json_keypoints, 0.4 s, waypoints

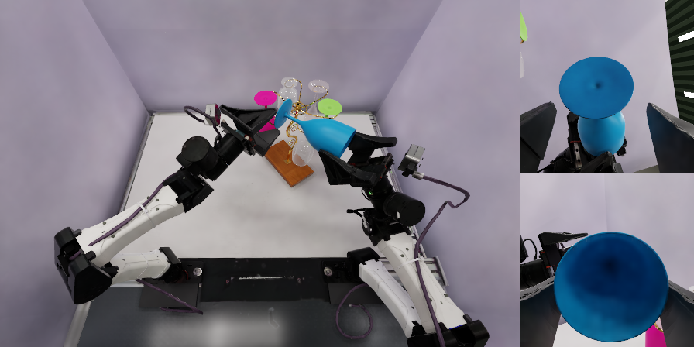R 210 -162 452, 49 58 65, 79 -61 -5, 81. L 273 -19 450, 71 -67 24, -18 16 97, 85. Camera -110 10 853, 51 0 -86, 0 -100 0
{"right": {"points": [151.4, -231.2, 373.8, 169.9, -130.9, 454.8, 250.1, -192.8, 449.6]}, "left": {"points": [188.7, 60.7, 420.3, 263.8, -10.6, 500.3, 282.9, -27.6, 398.9]}}

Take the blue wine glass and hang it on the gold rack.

{"right": {"points": [151.4, -231.2, 373.8, 176.3, -135.8, 454.4, 243.8, -188.0, 450.0]}, "left": {"points": [212.8, 34.8, 424.6, 288.2, -37.5, 503.9, 306.1, -54.3, 401.5]}}
